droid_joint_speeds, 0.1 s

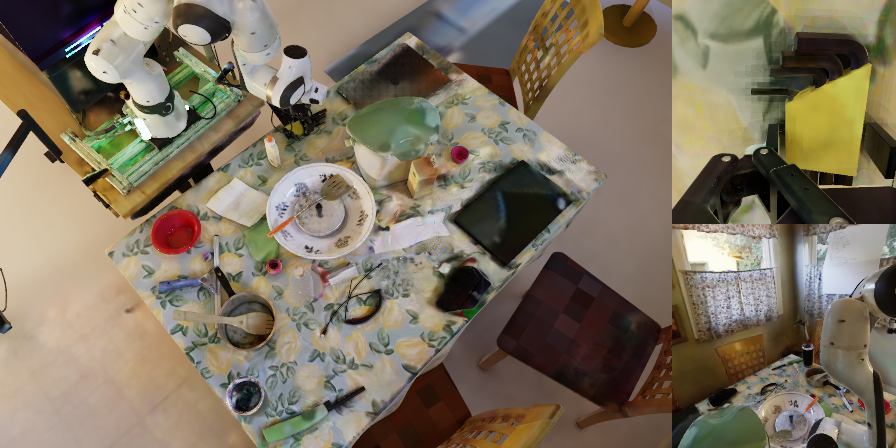R joints 21 40 18 -136 -65 166 26, 274 329 7, 0 -1 -100, -96 27 0, 65. Camera 1058 -374 1369, -29 33 -90, 75 66 0

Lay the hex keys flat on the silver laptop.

[-0.01, 0.00, 0.00, 0.00, 0.01, 0.00, -0.01, 0.34]
